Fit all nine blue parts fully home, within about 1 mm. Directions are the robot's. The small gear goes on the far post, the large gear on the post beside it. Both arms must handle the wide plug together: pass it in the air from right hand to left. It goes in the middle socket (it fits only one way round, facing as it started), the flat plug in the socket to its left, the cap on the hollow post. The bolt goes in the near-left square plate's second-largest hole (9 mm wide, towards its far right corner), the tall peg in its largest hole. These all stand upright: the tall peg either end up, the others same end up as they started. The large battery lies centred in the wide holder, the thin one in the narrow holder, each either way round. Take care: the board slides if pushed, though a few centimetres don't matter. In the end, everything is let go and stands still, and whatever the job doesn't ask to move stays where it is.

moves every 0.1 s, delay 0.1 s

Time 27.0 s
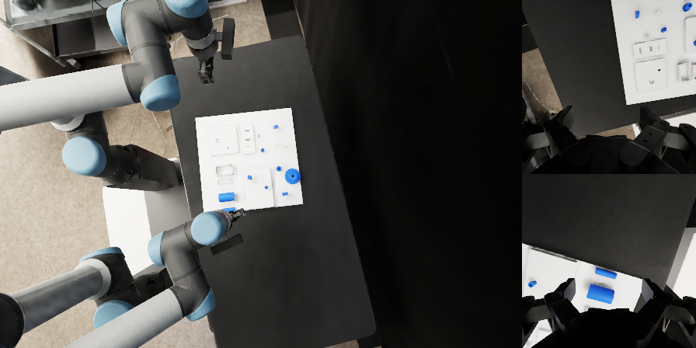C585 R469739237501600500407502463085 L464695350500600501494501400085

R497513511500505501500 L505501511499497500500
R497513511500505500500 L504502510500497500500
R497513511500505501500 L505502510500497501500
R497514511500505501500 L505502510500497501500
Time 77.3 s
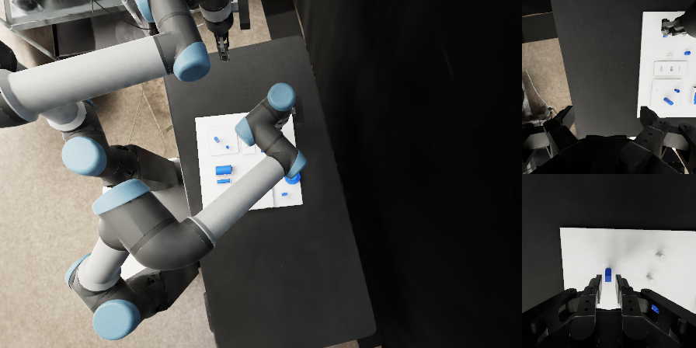C585 R514757322500600500512500401019 L473696366500600500509500400085

R500519501
R500513500
R499504500
hold
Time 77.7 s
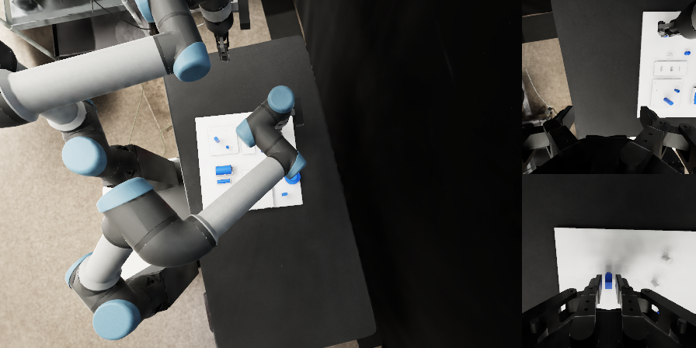C585 R514762322500600500512500401019 L473696366500600500509500400085

hold
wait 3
R500500500500500500481
R500500500500500500481
R500500500500500500481
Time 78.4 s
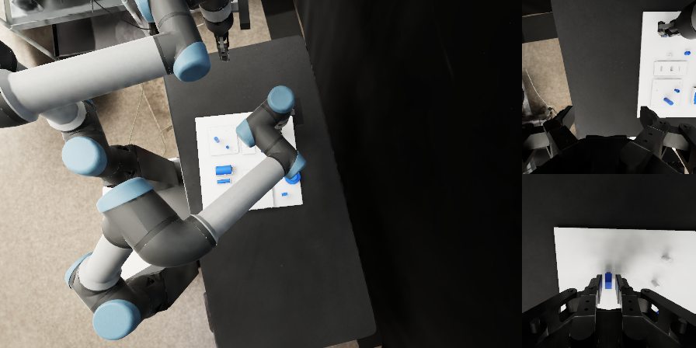C585 R514762322500600500512500401009 L473696366500600500509500400085

R500500500500500500491
R500500500500500500491
R500500500500500500491
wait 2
R500496500
R500492500
R500486500
R501480501
